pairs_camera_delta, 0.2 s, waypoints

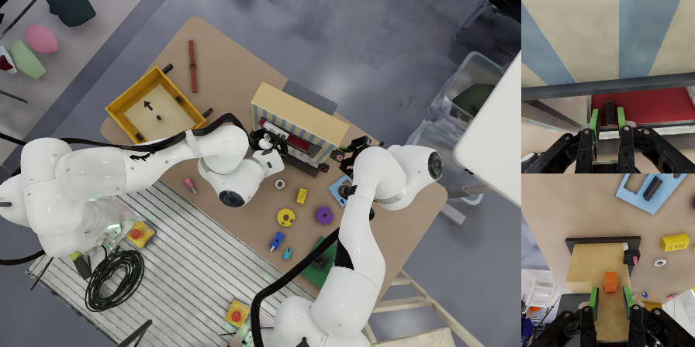R 262 -59 1124, -46 -12 88, -46 88 -12, 32. L 53 -136 1142, 38 -59 71, 88 46 -8, 22. Camera 1267, 0 -14 -99

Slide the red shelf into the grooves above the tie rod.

R: position x=+0 y=+0 z=+0 rotation rx=-0.1 ry=+0.2 rz=+0.4 | L: position x=-2 y=+4 z=-5 rotation rx=+0.1 ry=+0.1 rz=-0.2 grip=-1
